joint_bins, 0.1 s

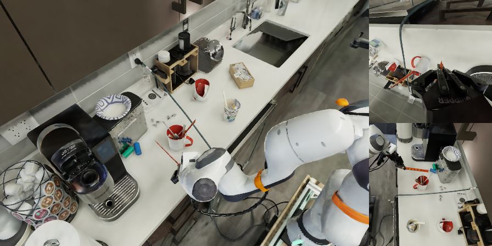R joints 16 1 14 -137 -68 143 82, 523 207 113, 57 -29 -76, 7 95 -31, 5. Camera 187 525 999, 43 -44 -79, -72 -69 -1

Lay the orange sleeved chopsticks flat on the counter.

128 135 127 129 115 130 146 1
